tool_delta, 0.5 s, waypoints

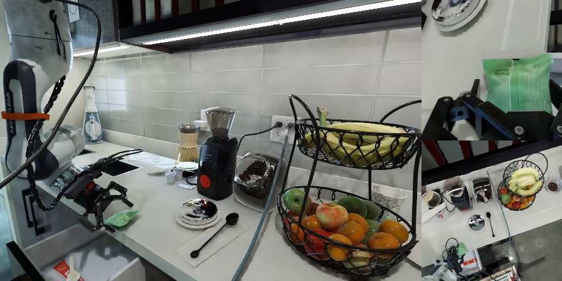R -264 390 576, 73 68 8, -31 44 -84, 88. Camera 402, 1 22 98, 100 -3 0

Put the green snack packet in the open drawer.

R493506508496497501500
